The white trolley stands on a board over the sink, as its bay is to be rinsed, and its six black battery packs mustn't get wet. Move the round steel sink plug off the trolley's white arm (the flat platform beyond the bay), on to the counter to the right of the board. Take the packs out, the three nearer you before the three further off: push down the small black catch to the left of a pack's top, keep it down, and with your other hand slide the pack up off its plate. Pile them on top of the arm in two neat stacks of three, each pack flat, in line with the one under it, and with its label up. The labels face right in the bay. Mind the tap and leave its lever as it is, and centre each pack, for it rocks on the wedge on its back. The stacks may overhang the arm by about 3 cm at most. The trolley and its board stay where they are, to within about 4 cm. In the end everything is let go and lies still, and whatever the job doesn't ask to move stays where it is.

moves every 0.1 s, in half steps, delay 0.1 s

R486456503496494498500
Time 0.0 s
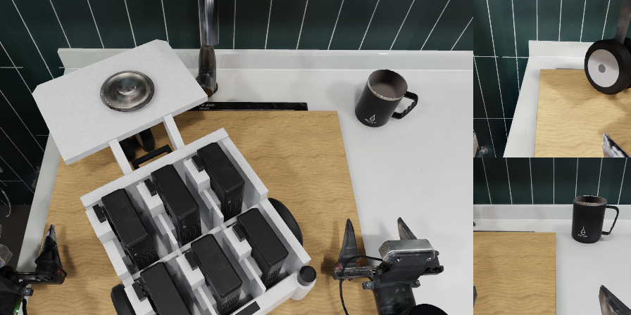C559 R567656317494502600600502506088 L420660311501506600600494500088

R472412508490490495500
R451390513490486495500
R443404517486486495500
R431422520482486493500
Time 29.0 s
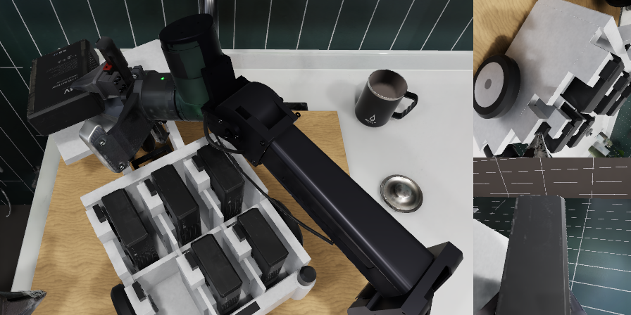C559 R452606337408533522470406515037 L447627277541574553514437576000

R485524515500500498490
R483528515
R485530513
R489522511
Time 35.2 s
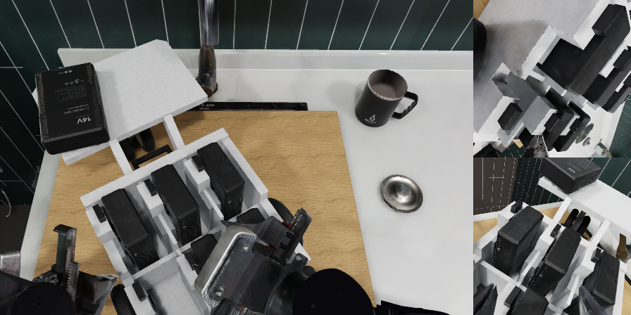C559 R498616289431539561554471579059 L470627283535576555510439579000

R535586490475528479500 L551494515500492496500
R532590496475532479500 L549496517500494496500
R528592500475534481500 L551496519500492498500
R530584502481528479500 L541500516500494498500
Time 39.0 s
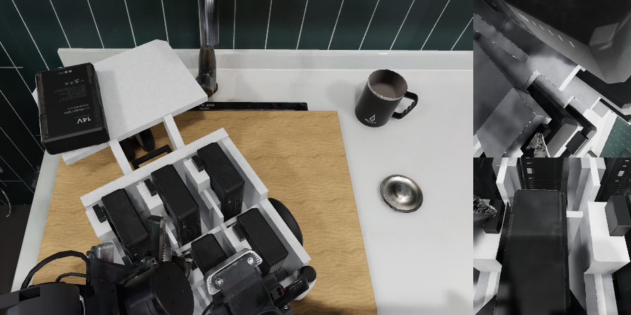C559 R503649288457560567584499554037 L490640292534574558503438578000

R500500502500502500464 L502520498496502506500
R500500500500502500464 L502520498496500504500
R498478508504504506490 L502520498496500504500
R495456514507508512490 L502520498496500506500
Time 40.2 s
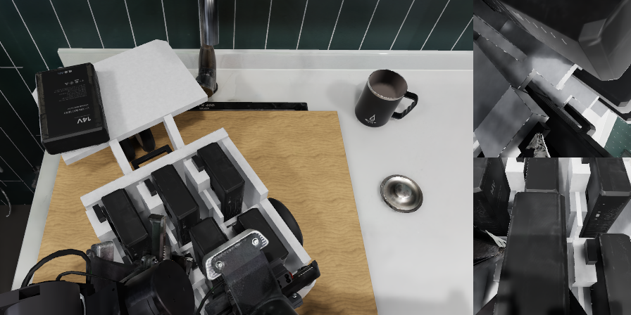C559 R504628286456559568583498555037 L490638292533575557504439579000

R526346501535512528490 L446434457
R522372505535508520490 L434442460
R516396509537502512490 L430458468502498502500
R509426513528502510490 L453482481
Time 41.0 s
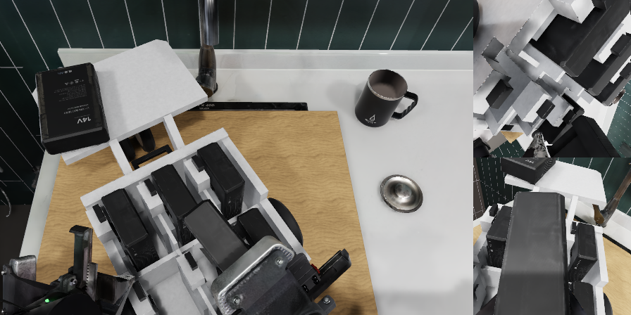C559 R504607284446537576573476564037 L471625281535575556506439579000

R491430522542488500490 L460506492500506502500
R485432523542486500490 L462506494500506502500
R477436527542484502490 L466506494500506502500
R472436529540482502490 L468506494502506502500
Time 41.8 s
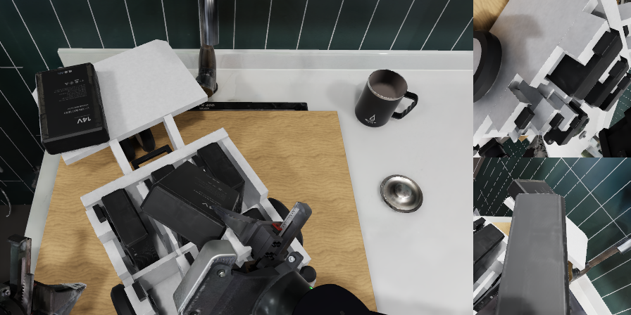C559 R495604296434520573545434559037 L458626279539574555509438577000

R463414526548474509490 L478504495500504502500
R463410524547474511490 L480504497
R465404522549474513490 L482506497500504502500
R467400520551472513490 L484506497
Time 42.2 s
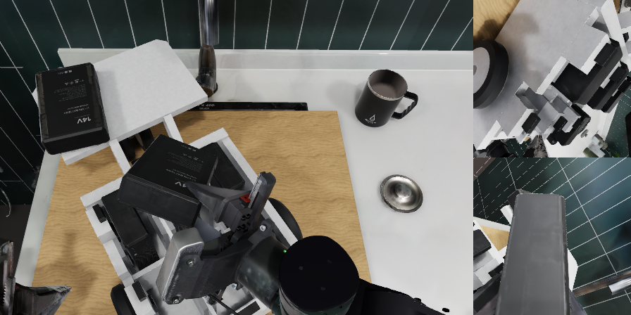C559 R488604303426515565528419551037 L454627278541574554511437577000

R467396520553472513490 L484504497
R465392520555472513490 L486504497500504502500
R459390526553472511490 L486504497
R452384529553470513490 L488504497
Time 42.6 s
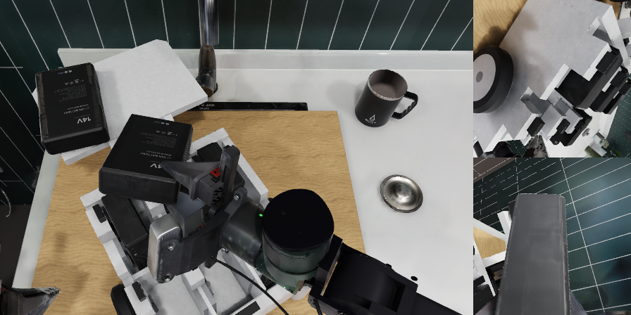C559 R480606311418515555510409540037 L450627278542573554512437577000

R467384516545476518490 L494502498
R465390516543480518490 L496502498
R457394524543480514490 L496502498
R448398533544478510490 L494502498500502502500
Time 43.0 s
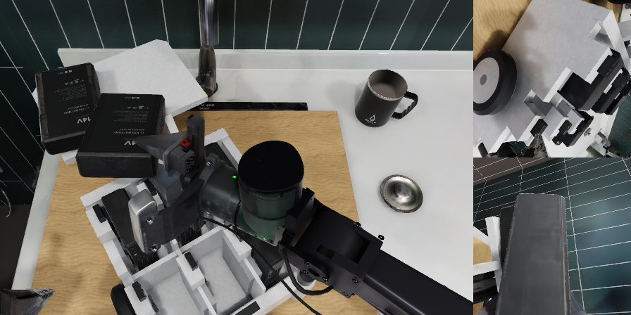C559 R471605319413516547499405530037 L449627278542574554512437577000

R471400514537482516490 L496502500
R471404514537482514490 L496502500
R459402522539480512490 L496502500
R446402531544478510490 L494502498
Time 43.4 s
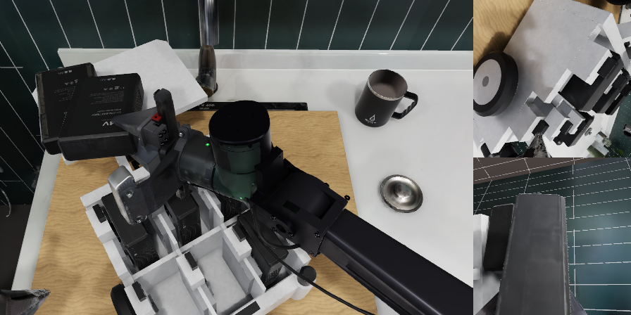C559 R463606327411519541490403523037 L448627278542573553513437577000

R465406516537482512490 L496504498
R486404495531486518490 L498504500500502502500
R499398482527490523490 L500502500
R501392478527490527490
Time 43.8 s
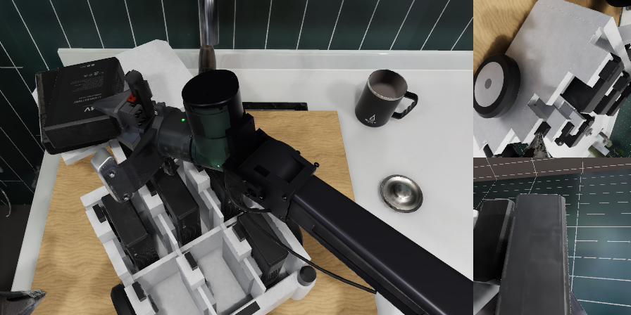C559 R459608331410523538483403519037 L447627277542574553514437576000

R501394480527490527490
R499394480527490527490
R501394480527490527490
R501402484525492525490
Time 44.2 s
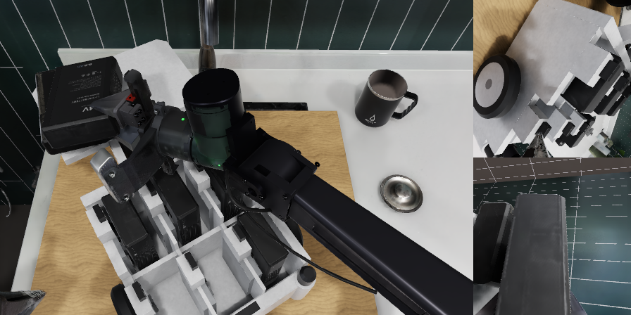C559 R458605330409520536485403516037 L447627277541574553514437577000

R503418488521496521490
R500446496515500515490
R500476500508500508490
R481512521
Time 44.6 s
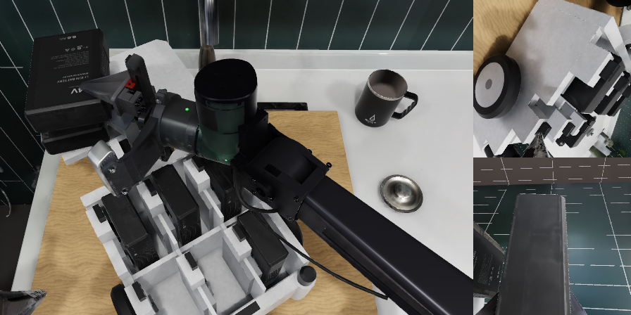C559 R459594329407508535494400507037 L447627277541574553514437577000

R464536536498502500490
R457546546
R470538534
R481526525
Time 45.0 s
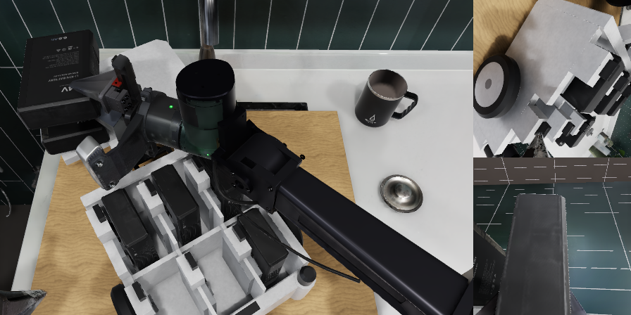C559 R452603335407511535491401509037 L447627277542574553514437576000

R485512519
R487508517
R487516515
R489520513
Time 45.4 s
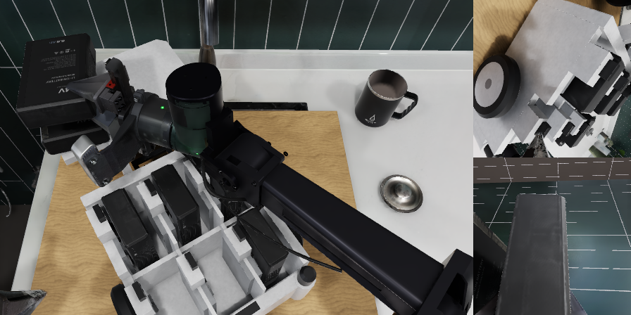C559 R450604337407509535494400507037 L447627277542574553514437576000

R491522512498500500490
R491522512
R491520512
R491518512
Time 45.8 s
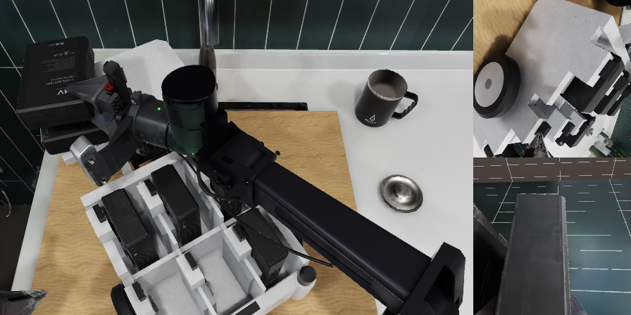C559 R448608339407509535493401508037 L447627277542574553514437576000

R493516510
R496510506
R498506504
R498506502
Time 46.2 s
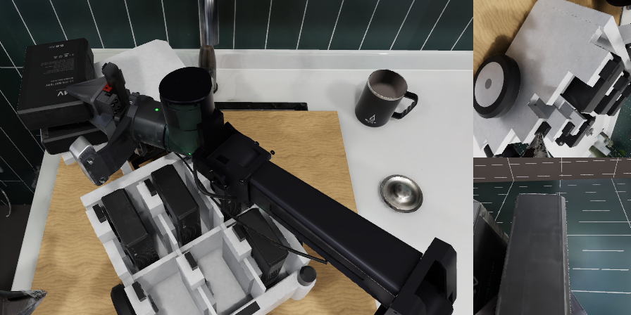C559 R448609339407509535493401508037 L447627277542574553514437576000

R498506502
R498506502
R498506502
R500504502
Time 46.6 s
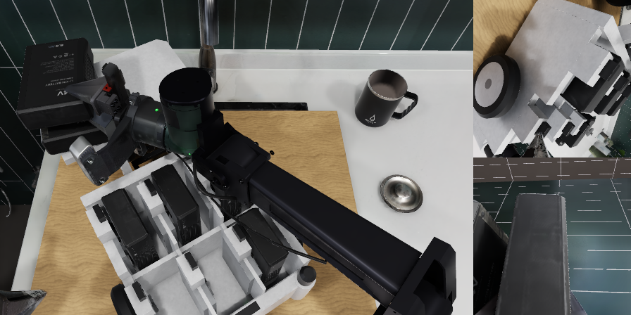C559 R448609339407509535494401508037 L447627277542574553514437576000

hold
hold
hold
R502508502500494500490
R502514502498488500490
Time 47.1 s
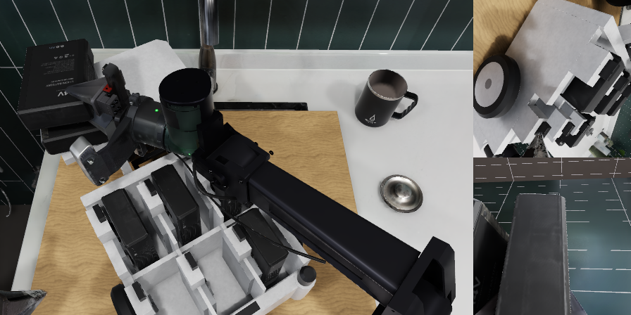C559 R448610340406509534494401508037 L447627277542574553514437576000

R500518500498490500490
R500520500
R496528502493500486522
R494538502486498471522
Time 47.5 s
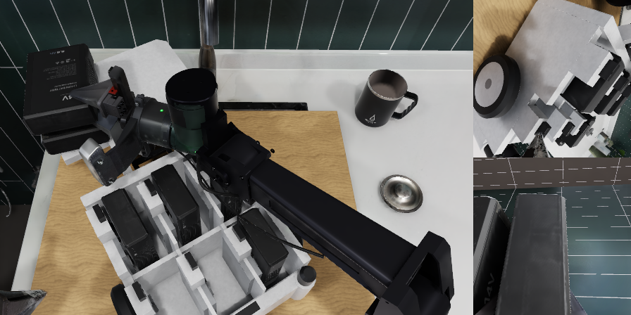C559 R448612340405509531493401508040 L447627277542574553514437576000

R494560502476498459518
R494594500467498448500
R507598490470500458500
R525590483476502471500
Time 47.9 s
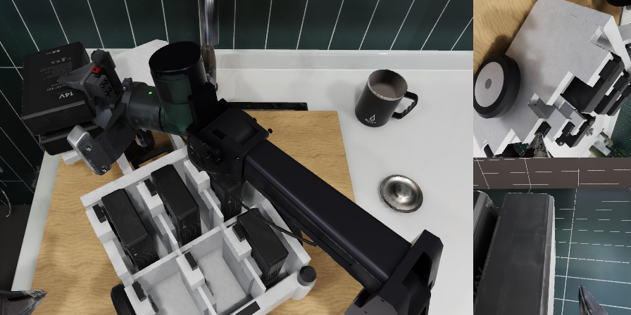C559 R446611341407522529480403511059 L447627277542574553514437576000

R533586480477502475500
R535576480479500479500
R537576478477500479500
R537574478477500479500
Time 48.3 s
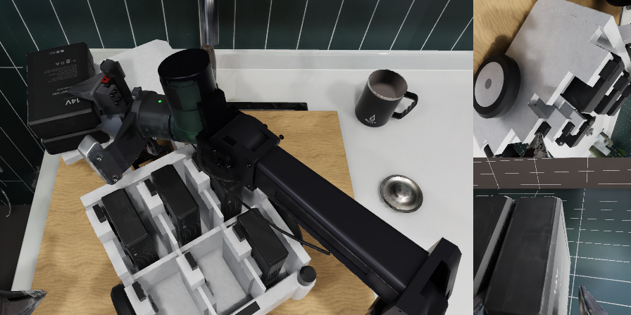C559 R451612338407524529478403512059 L447627277542574553514437576000

R545566474475500477500
R554560471475500475500
R564560461465510482500
R569568454453520487500
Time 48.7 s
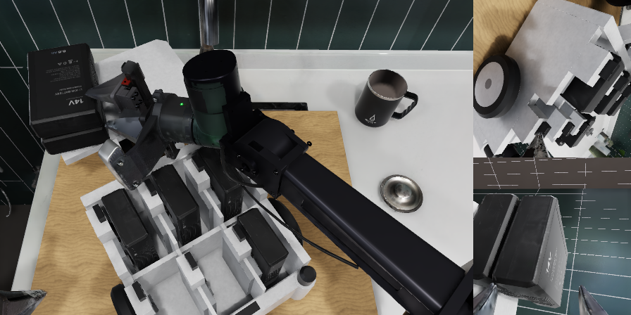C559 R460608334408524530479403514059 L447627277542574553514437576000

R548576469455520486500
R546570470455522488500
R558574463451526489500
R548574471457520488500
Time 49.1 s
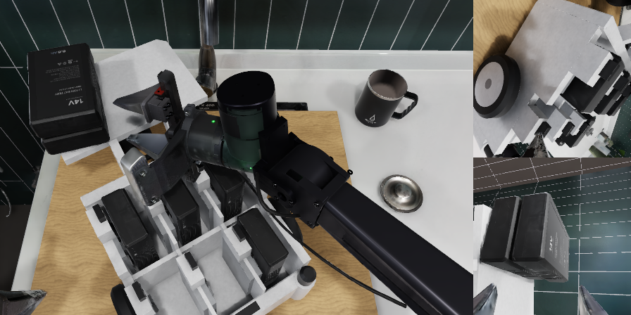C559 R470606327410523537489406531059 L447627277542574553514437576000

R548574473456522490500
R558586467449526489500
R543584474455520486500
R543586476455520488500
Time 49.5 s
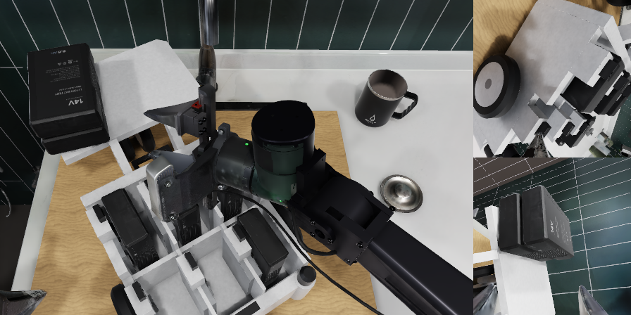C559 R479603322413520545501409542059 L447627277542574553514437576000

R554604473449526489500
R566602466444530491500 L516500507
R566598466444532493500 L533500512500498500500
R562606471444530491500 L555498521500496500500
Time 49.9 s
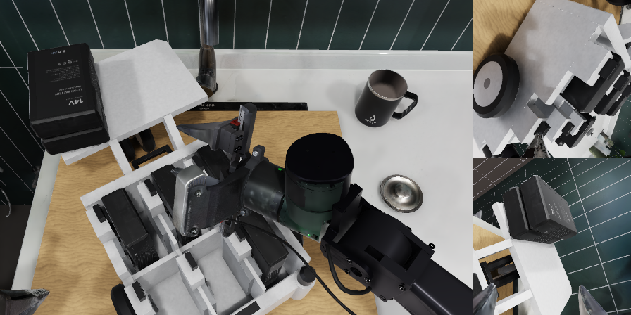C559 R489605316418520553517419557059 L450628278541574553515437577000

R560610473447528489500 L565496528500492498500
R545604480453522485500 L553494525500492498500
R545602478453522485500 L553492525500492498500
R551606475451524485500 L559494527502492498500
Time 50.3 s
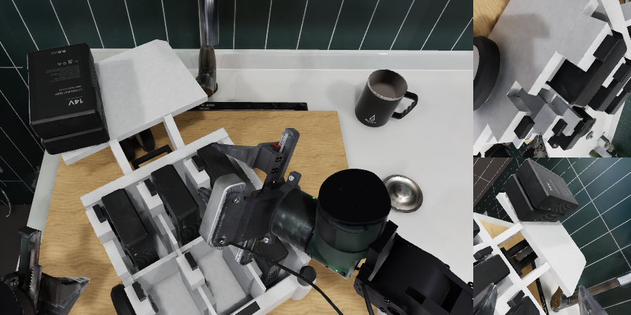C559 R498607311423522560532432566059 L461627283539575553513439578000

R547604479455522484500 L551496523502494498500
R547604479455522484500 L551494523502492498500
R551606475453524485500 L559490527500492498500
R547602477457522484500 L551494525500492498500
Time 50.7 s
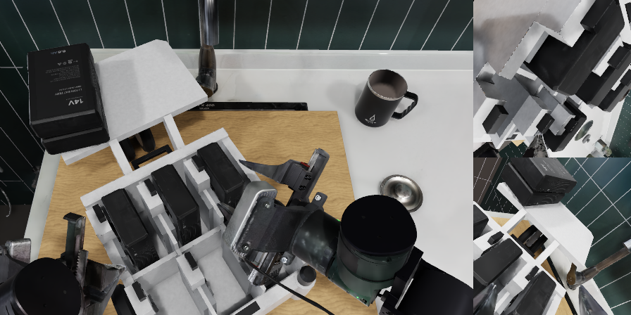C559 R506609307428525565545445571059 L473628287537576554512439578000

R549600479457522484500 L551494523500492498500
R553604475453524483500 L557492525502492498500
R547602477457522482500 L549494523502494498500
R543604480457522482500 L549494523500494498500
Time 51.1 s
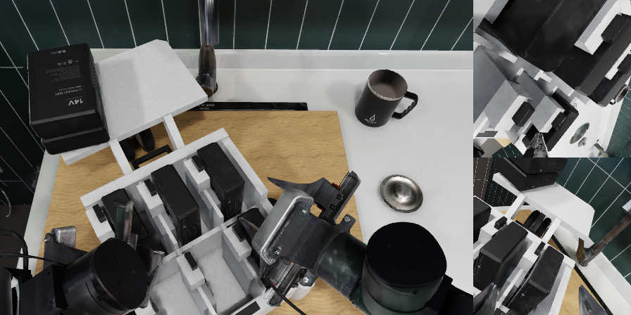C559 R513611303433529569556459572059 L484628291535576554510440579000

R543608480455524482500 L557490527500492498500
R539604482457522480500 L549496525500492500500
R531610486457524482500 L549498525502492500500
R527612485455526484500 L549498527502492500500
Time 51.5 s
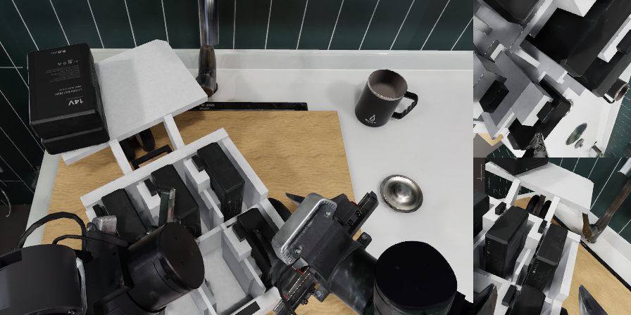C559 R517616300438535570566475571059 L495627296533577555507440580000

R525606489461522480500 L535502522502494500500
R523604491463522480500 L525506519
R521606489463522480500 L521506521
R523604489465522478500 L523508521
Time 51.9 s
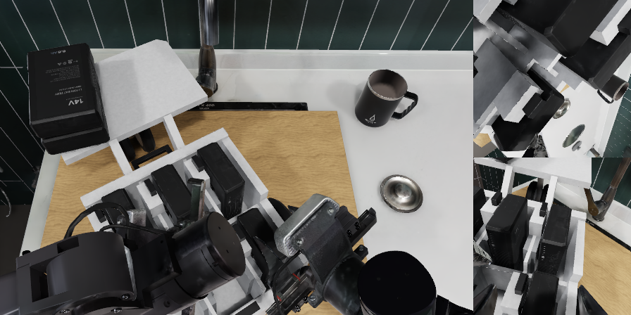C559 R518621299443541571575491566059 L503629299532577555507440580000

R525594491471516474500 L513504515
R525588491473514475500 L509504511
R525588491475514473500 L507506510
R527590491475514473500 L507508510
